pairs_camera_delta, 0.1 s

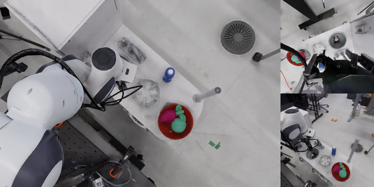R -95 -77 1094, 2 6 100, -47 -88 6, 83. Camera 1289, 0 -7 -100

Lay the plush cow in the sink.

done
